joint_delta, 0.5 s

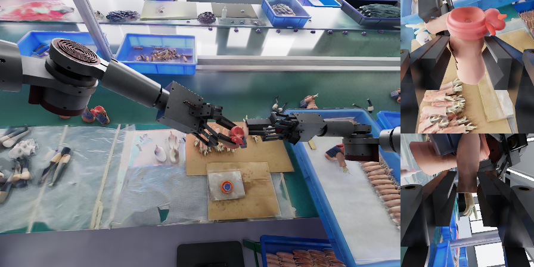R joints -24 78 -55 -40 -107 78 126, 453 -52 195, -1 100 7, 14 -7 99, 19. L joints -23 59 53 -86 -23 -34 -57, 429 6 199, -4 -80 -60, -96 20 -19, 31. Camera 205 115 563, 53 -6 -85, -5 -100 4

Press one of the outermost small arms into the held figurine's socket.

R495508503513499498490481 L501502498500497498502469
